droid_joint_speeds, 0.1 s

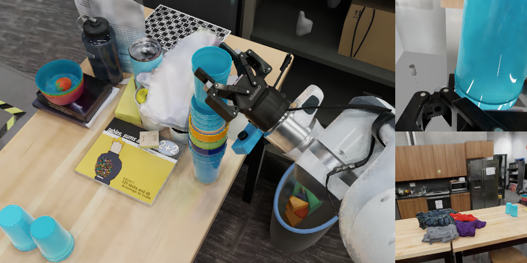R joints -104 24 24 -111 116 92 -142, 642 323 399, 21 88 42, -97 23 -1, 74. Camera 145 159 910, 54 20 -82, 35 -94 0

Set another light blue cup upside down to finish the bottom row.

[0.01, -0.03, -0.01, 0.00, 0.01, 0.01, 0.03, 0.40]
